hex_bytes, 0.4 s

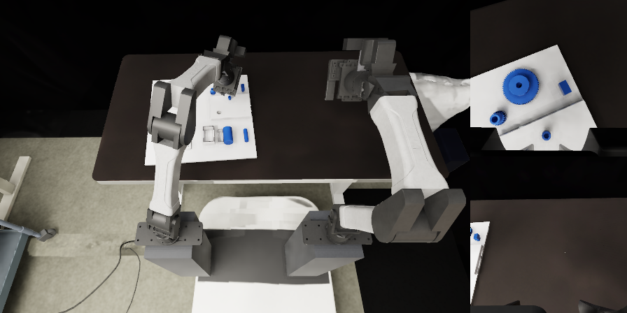R 287 612 528, -1 64 77, 100 1 0, 73. L -39 786 679, 17 85 49, 94 0 -33, 31. Camera 848, -2 88 47, 100 2 0

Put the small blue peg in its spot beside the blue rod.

80080080080080080004F7E67EF88F800800800950
